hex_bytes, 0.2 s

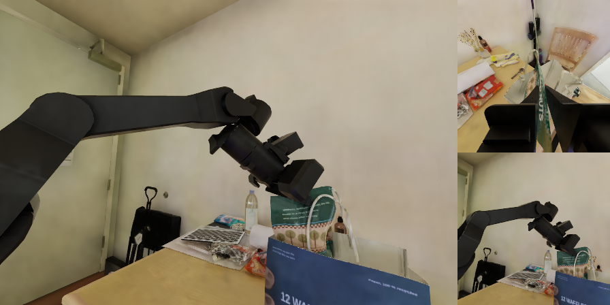R 146 56 337, 78 61 17, 21 1 -98, 8. Camera 398, 0 -9 100, 100 -3 0

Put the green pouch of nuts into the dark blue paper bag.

7AC7F08727D77CA810FFF
